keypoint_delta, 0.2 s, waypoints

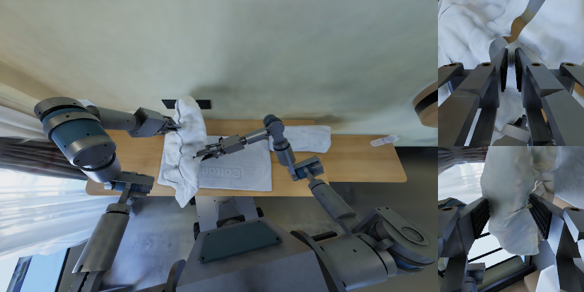R -96 585 123, -90 37 -24, 40 91 -7, 45. L -188 513 242, 21 91 36, 72 -39 57, 9. Camera 874, 0 96 29, 100 0 0

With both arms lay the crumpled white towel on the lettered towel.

R512508501518539494482457501 L512508500493503495505496505
